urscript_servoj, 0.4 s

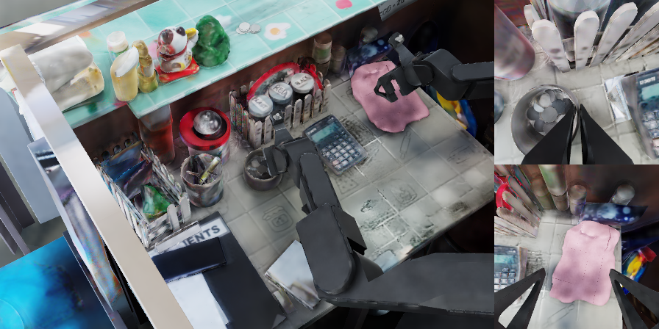R joints -36 43 52 -103 -48 -61 60, 489 -303 103, 57 -15 -81, -26 -97 0, 98. L joints 53 -11 -65 58 52 7 -50, 607 19 41, 47 -30 -83, -55 -84 -1, 9. Camera 155 756 1267, 34 -46 -82, -81 -59 0
servoj([-0.6307, 0.7531, 0.9117, -1.7982, -0.8402, -1.0629, 1.0523]) # right
rq_move(5) # right
servoj([0.9289, -0.1976, -1.1340, 1.0127, 0.9005, 0.1303, -0.8646]) # left
rq_move(232) # left

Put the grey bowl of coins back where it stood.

rq_move(0) # right
servoj([0.9325, -0.1965, -1.1316, 1.0019, 0.9012, 0.1302, -0.8664]) # left
rq_move(255) # left
